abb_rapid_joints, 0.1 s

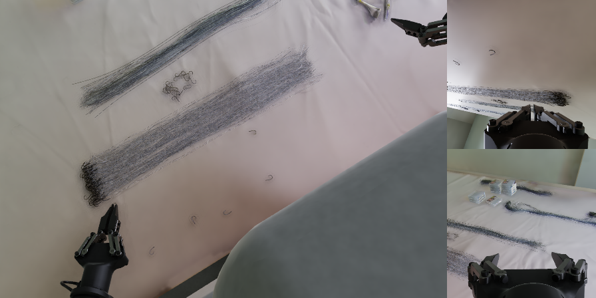R joints 84 -74 -85 117 3 -30 -79, 299 -454 226, 76 29 -58, 37 -93 1, 89. L joints 102 -41 -10 -109 147 10 -4, 283 155 44, 70 -53 -48, 49 84 -22, 7. Camera 116 17 1091, 15 -9 -98, -52 -85 0
T_ROB_R: MoveAbsJ [83.8,-74.1,-85.0,117.3,3.4,-30.4,-78.7], vmax, fine, tool0;
T_ROB_R: g_MoveTo 89.4;
T_ROB_L: MoveAbsJ [102.0,-41.5,-10.5,-108.6,146.6,9.5,-3.5], vmax, fine, tool0;
T_ROB_L: g_MoveTo 7.5;

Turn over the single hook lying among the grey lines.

T_ROB_L: MoveAbsJ [100.0,-39.8,-7.6,-106.8,161.2,11.5,-0.2], vmax, fine, tool0;
T_ROB_L: g_MoveTo 5.0;
